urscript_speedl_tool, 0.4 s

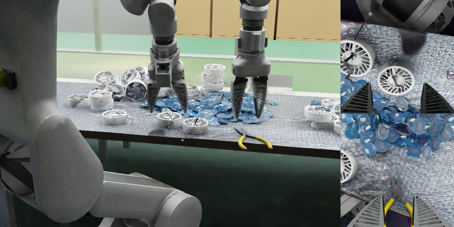R 218 446 1226, 0 100 0, 99 0 16, 54. L -6 462 1314, 4 94 35, -100 2 6, 92. Camera 515, 0 34 94, 100 0 0

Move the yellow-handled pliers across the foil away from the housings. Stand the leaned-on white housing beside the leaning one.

speedl(in_tool([0.000, -0.001, -0.001, 0.00, 0.00, 0.00]), a=5) # right
rq_move(142) # right
speedl(in_tool([-0.024, 0.229, -0.019, -0.05, 0.38, -0.04]), a=5) # left
rq_move(56) # left
